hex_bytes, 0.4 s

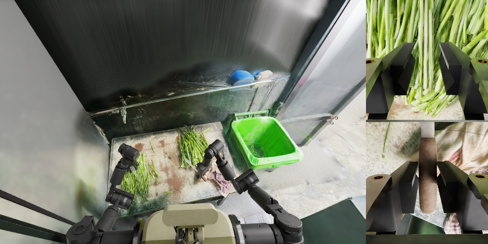R 140 1139 463, -2 100 5, 75 -2 66, 19. L -351 1165 514, -6 100 7, -82 -1 -57, 26. Camera 1245, 1 77 64, 100 -1 0

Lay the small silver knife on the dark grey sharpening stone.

A55FFF7A878982AD50CD7800800800800800800A45
